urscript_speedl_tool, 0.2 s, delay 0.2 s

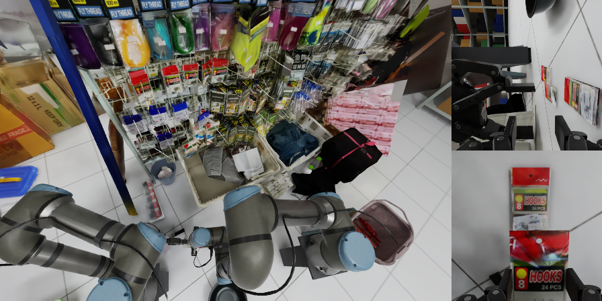R -89 1138 98, -16 99 0, 0 0 -100, 59. L -136 1136 98, 98 17 -1, -17 98 0, 44. Camera 1250, 7 84 54, 100 -8 0

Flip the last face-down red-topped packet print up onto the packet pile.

speedl(in_tool([0.063, -0.004, 0.017, 0.00, 0.06, 0.00]), a=5) # right
rq_move(132) # right
speedl(in_tool([0.000, 0.000, 0.000, 0.00, 0.00, 0.00]), a=5) # left
rq_move(126) # left
